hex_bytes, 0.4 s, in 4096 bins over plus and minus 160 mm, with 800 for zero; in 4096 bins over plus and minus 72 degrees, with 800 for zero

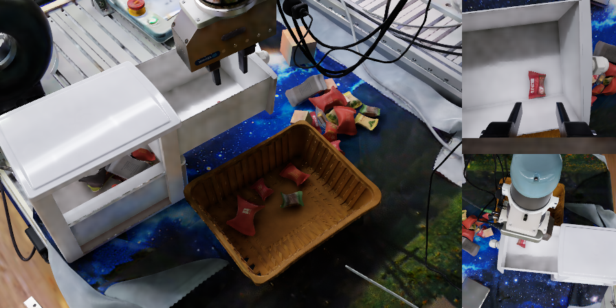R 4 524 571, 7 100 5, 88 -9 47, 42. Camera 724, 1 79 61, 100 -1 0

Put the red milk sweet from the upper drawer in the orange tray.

7F97E4A9A8008008009BC
